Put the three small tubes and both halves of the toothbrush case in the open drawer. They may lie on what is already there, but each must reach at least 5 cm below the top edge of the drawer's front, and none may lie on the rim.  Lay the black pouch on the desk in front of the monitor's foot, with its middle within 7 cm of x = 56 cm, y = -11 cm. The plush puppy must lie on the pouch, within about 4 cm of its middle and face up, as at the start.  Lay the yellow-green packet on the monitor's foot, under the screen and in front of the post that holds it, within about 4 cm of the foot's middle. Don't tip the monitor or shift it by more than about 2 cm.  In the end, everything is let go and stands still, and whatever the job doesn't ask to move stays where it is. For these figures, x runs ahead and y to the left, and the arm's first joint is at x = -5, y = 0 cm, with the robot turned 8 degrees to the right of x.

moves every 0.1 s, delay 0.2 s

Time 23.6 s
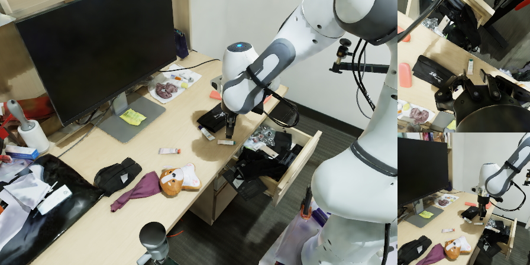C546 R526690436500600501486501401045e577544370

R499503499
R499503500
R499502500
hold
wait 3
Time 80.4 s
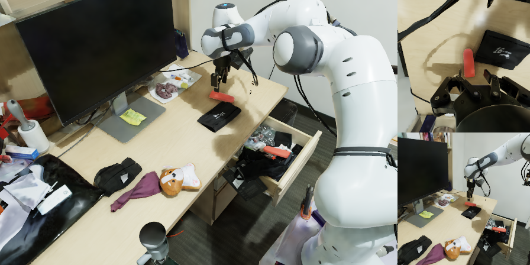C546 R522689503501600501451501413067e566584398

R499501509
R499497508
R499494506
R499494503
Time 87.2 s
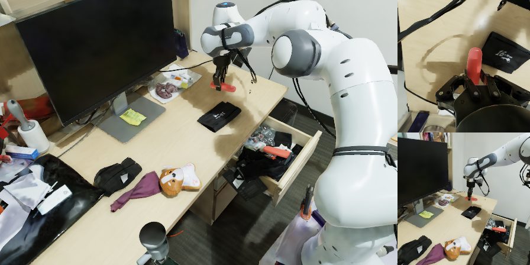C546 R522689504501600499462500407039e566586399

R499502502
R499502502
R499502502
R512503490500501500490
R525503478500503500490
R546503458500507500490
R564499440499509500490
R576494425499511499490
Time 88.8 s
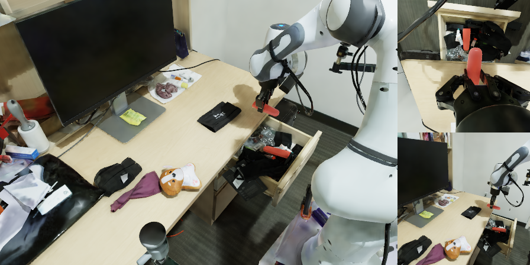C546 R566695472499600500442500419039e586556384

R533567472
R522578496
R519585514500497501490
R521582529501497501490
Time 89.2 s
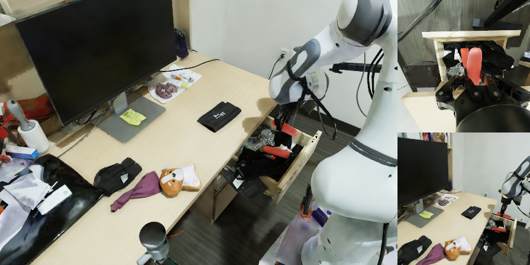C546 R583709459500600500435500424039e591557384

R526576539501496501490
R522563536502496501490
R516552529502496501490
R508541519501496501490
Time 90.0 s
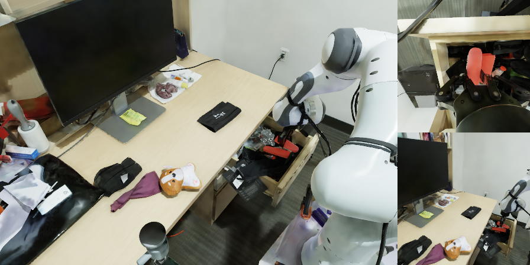C546 R594742470498600501434500425039e598587399

R497501501500496500518
R497500500500496500518
R497500498500496500512
R496501497500497500500
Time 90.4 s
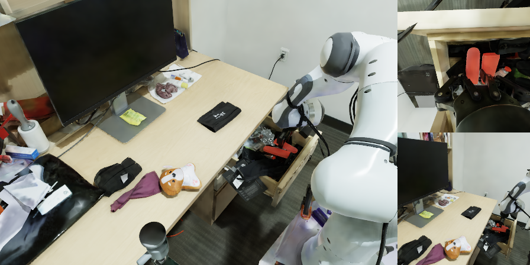C546 R594745471498600502434500425045e598590400

R496501497
R497500497
R498500498
R500499498
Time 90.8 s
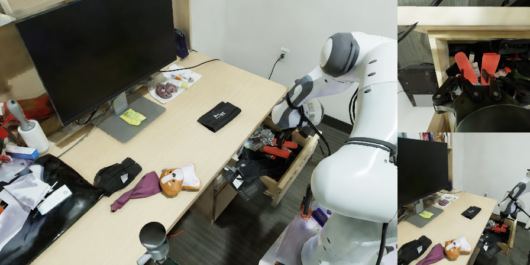C546 R594745471499600502436501423057e598590400

R500499498
R501499498
R500499498
R500499498
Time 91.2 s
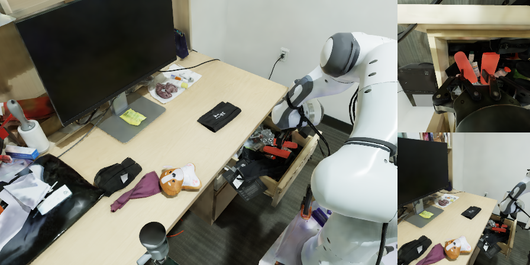C546 R593745471499600502437501423057e598590400

hold
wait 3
R498480497
R496462495
R484441479499500499500
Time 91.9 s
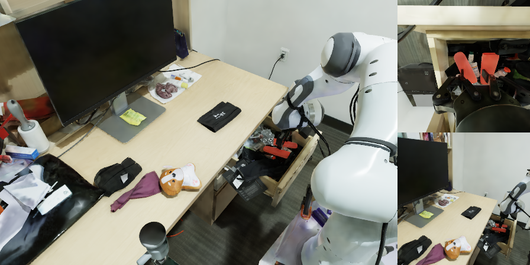C546 R593745471498600502436500423057e598589400

R473425464498500498500
R469412456497501497512
R470403452497502497512
R473398458497504496509
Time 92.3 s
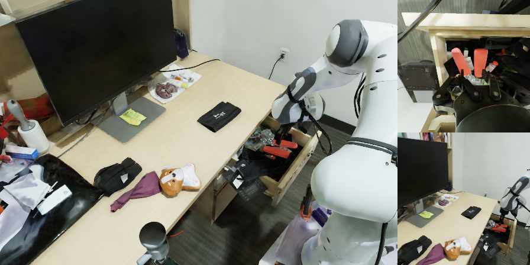C546 R588733468497600503437500422059e597578396

R476396464497505497500
R460409478497506497500
R443423490497506498500
R425447502497506499500
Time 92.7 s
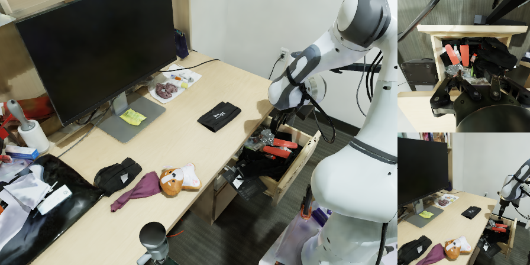C546 R579710461499600502437501422069e592558385

R412467511497506500500
R407483520497506500500
R406493528498506500500
R410499532498506501500
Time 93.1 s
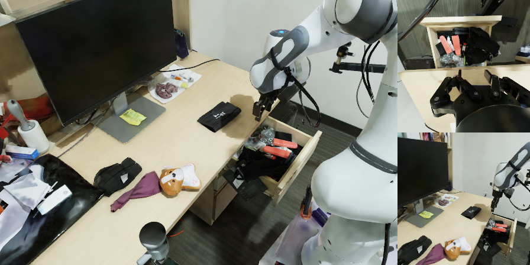C546 R557690460501600502434502424069e582548375

R415503534497506501500
R434506531497506500500
R450506527497505500500
R471506521498504499500
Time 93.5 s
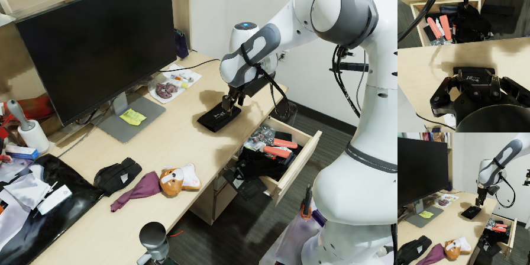C546 R533687465500600502433502426069e574551378

R486504516498504499500
R495503512498503498500
R498501509498503498500
R497500507498502498500
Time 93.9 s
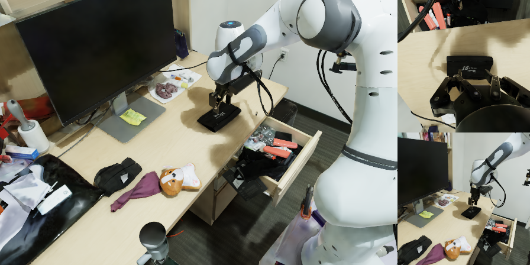C546 R521689470499600502431500428069e569557383

R496500506498502498500
R495500506
R495500504
R497501502
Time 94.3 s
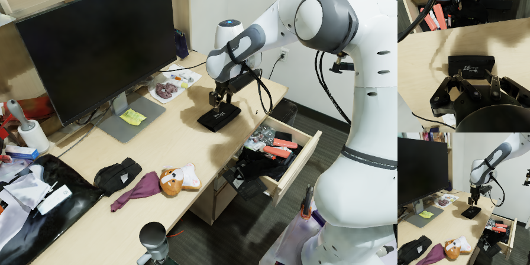C546 R522689471500600500430501429069e568558384

hold
hold
hold
hold
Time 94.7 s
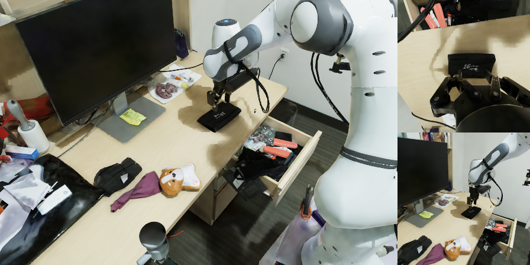C546 R521689472501600500430501429069e567559384

R500499498
R500499499
R500499499
hold
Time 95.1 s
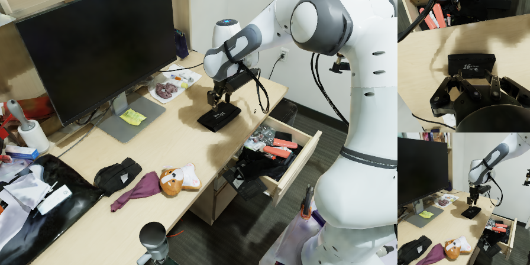C546 R521689472501600500429500430069e567559385

hold
hold
hold
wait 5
R501508498
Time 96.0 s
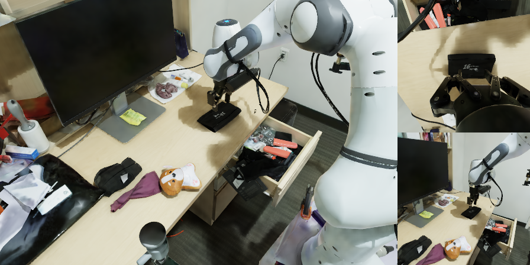C546 R521689472501600500429500429069e567559385

R501520497
R501529497
R501536499
R500536502
R501533504
R500525505503499500500
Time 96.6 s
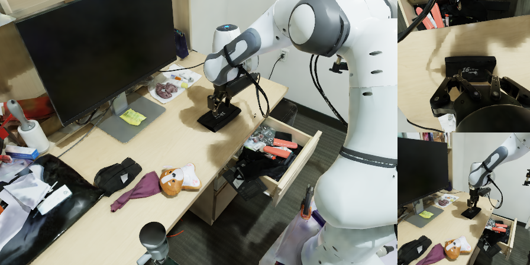C546 R521695470500600498429499429069e567561386

R499518507503499500500
R499514507503499499500
R499514507503499499500
R489516497503499499500
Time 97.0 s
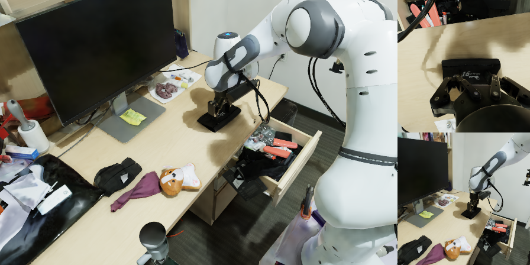C546 R521700470500600497429498430069e567564388

R478517488503499499500
R468519478503499499500
R462520469
R471519473
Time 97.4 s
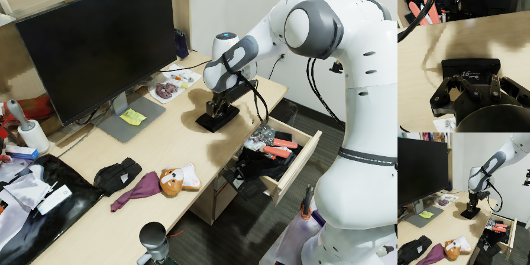C546 R518700468499600498430498429069e565564388

R474519471
R475518467
R482519471
R478520466
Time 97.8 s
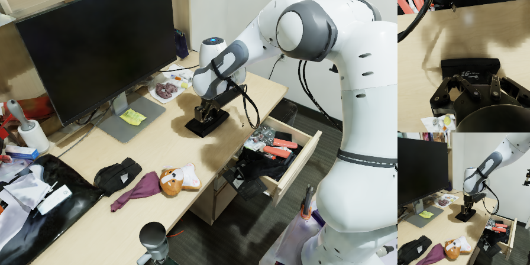C546 R507701462499600499431498428069e561563386

R475520463
R481520467
R478521464
R476520462
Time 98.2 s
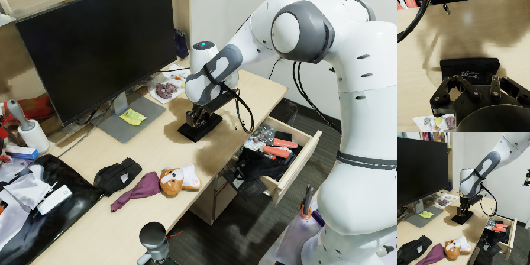C546 R499701456499600499430498428069e557562384

R481520467
R478520464
R475520462
R481520467
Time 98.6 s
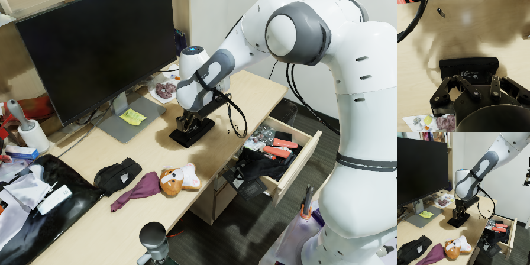C546 R492701450499600499430499428069e554562382

R481520466
R483520468
R484520470
R487520473
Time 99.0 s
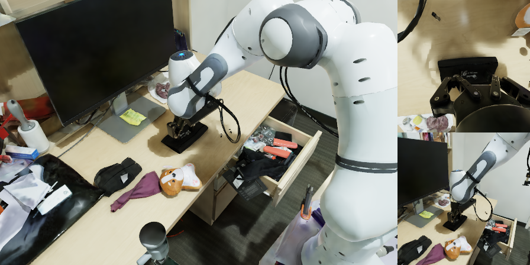C546 R484701442499600499430499428069e550561379

R490520476
R492520479
R494521481
R495520482
